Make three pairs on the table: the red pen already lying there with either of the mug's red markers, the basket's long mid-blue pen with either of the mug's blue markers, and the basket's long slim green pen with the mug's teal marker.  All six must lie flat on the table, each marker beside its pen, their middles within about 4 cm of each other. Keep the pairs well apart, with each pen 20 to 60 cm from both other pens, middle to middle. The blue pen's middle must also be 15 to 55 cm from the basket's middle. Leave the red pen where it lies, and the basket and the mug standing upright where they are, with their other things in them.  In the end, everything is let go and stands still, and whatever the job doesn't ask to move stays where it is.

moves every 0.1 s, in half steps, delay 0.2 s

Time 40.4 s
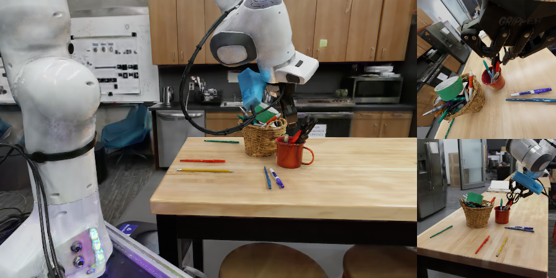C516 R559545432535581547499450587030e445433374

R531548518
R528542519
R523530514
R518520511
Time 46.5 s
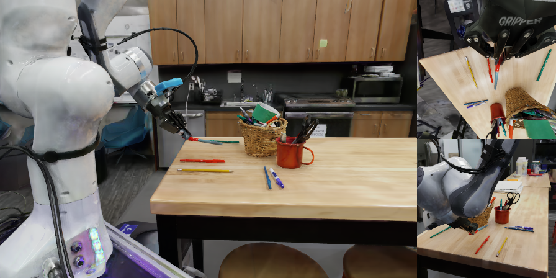C516 R481564465571568482473502404012e435435391

R500562508499496496490
R501544513
R503530515503498495490
R503516515503500495490
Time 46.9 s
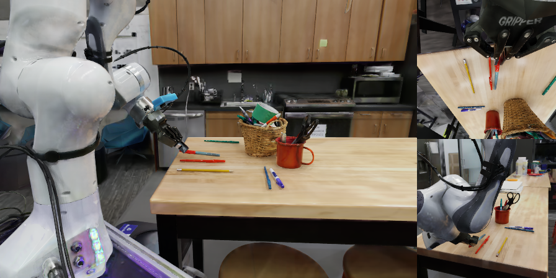C516 R480574464572567482478498403012e439438399

R503506513503500495490
R501500513505500495490
R502498511506500493490
R502498511503498495490
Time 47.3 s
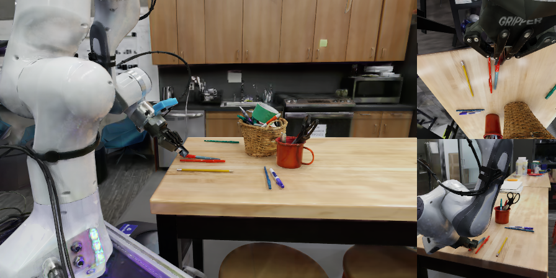C516 R480577464572567482478497403012e441440401

R502498509503498495490
R500498508
R499498506
hold
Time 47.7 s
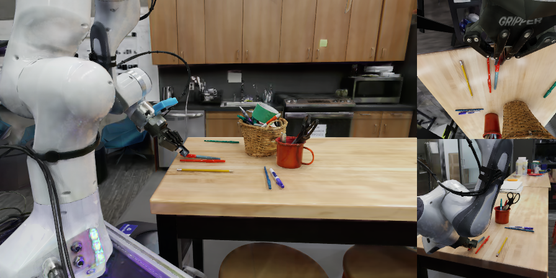C516 R481577465573566483478499402012e441440402

hold
hold
hold
hold
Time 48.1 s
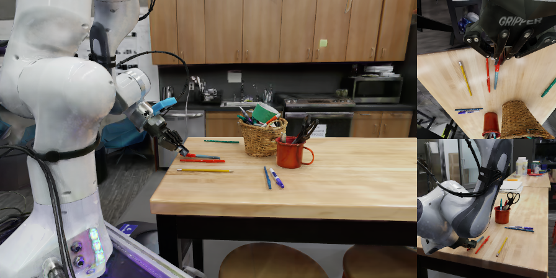C516 R480576466574566483478500402012e441440402

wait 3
R500500500500500500514
R500500500500500500508
R500500500500500500508
hold
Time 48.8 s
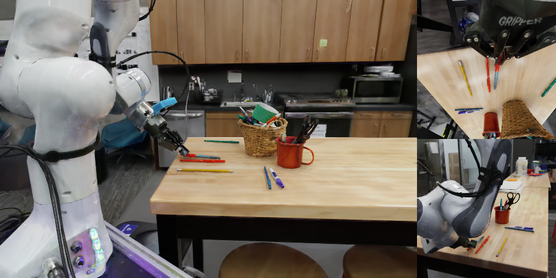C516 R481576466574566483478500402019e441440402

R494480501
R487460503
R483424502502506499500
R480392499505510497500
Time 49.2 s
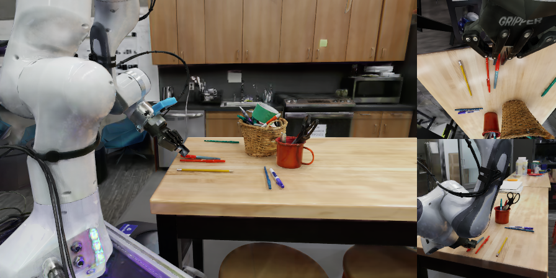C516 R481576466574566484478500402019e440439401

R511388490514526493508
R542398481524540487508
R579416470533558483506
R604434463542570481500
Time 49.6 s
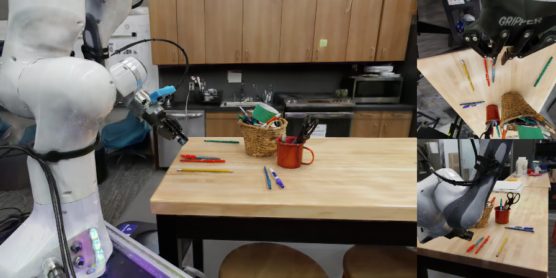C516 R481562468575563480469507405028e437437396

R618444463546580480500
R622446464548584479500
R619446469548584479500
R616448472548584479500
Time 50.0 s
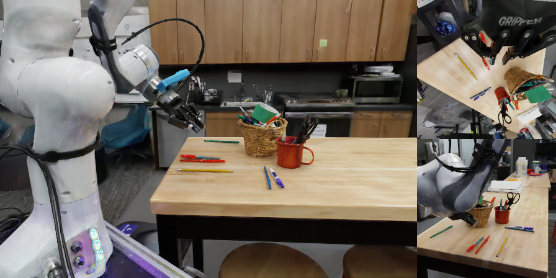C516 R499552463573560467440532426028e438436393

R615452476548584479500
R614456478550586479500
R614458478550586479500
R616458481550586479500
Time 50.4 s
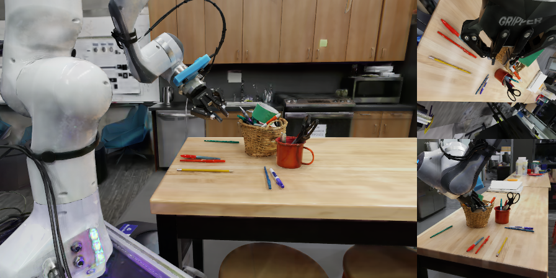C516 R518542458565561454424556467028e443436393

R615456483550586479500
R615456485550584479500
R616456487550584479500
R618456489550584479500
